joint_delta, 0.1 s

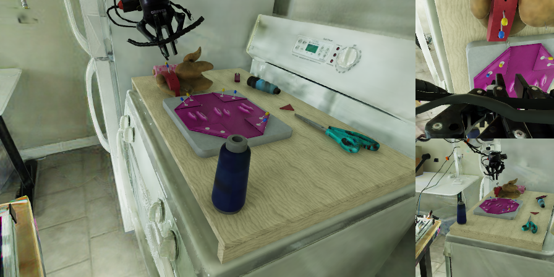R joints 32 11 2 -97 -24 98 143, 541 233 201, 9 -42 -90, 96 -21 19, 20. Camera 217 -372 348, 52 67 -53, 81 -59 5

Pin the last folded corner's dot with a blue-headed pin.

R520543507542499483557499
